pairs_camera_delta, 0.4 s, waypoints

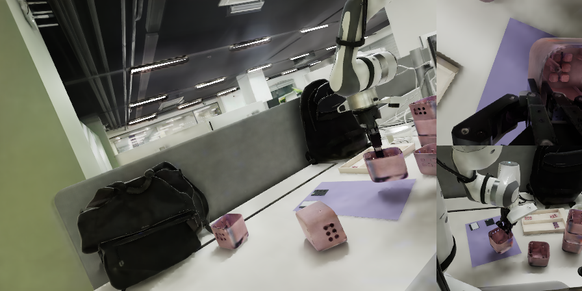R 554 26 739, 32 95 1, -51 18 -84, 4. Camera 399, -36 -93 -7

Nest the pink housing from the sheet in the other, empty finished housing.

position x=+43 y=-59 z=-12 rotation rx=+6.4 ry=+10.8 rz=+5.6 grip=-4
